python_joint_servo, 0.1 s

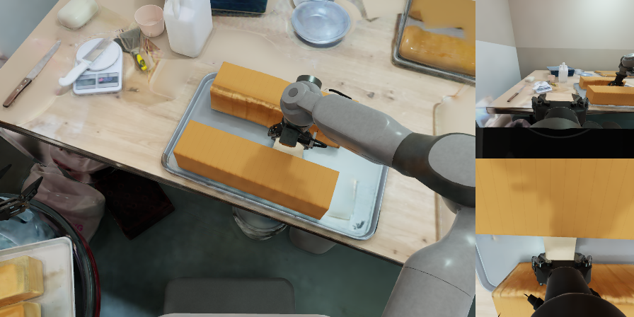R joints 39 59 -95 76 -7 22 -58, 605 -190 16, 18 -7 -98, 32 95 -1, 89. L joints 89 -52 -84 -110 -34 33 53, 420 458 219, 90 -36 -26, -36 -93 3, 89. Camera 115 -34 935, 43 0 -90, 1 -100 0
right.servo_j([0.686, 1.025, -1.666, 1.329, -0.127, 0.384, -1.010])
right.gripper.move(0.089)
left.servo_j([1.546, -0.909, -1.463, -1.927, -0.599, 0.568, 0.917])
left.gripper.move(0.089)

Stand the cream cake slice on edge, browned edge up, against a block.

right.servo_j([0.690, 1.016, -1.667, 1.352, -0.129, 0.370, -1.012])
